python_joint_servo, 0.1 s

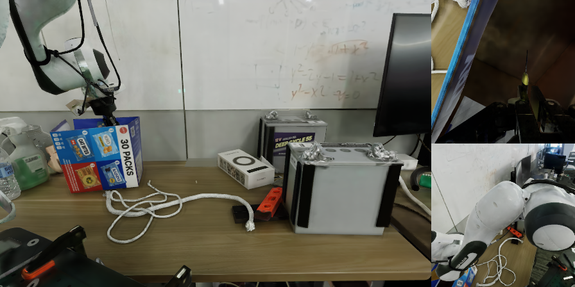R joints 39 43 0 -93 -19 140 79, 570 427 159, 19 -10 -98, 44 90 0, 12. Camera 11 -261 424, 84 43 -33, 45 -89 -2
arm.servo_j([0.679, 0.759, 0.008, -1.619, -0.332, 2.444, 1.378])
arm.gripper.move(0.012)

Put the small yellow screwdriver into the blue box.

arm.servo_j([0.689, 0.761, 0.009, -1.608, -0.332, 2.435, 1.391])
arm.gripper.move(0.000)
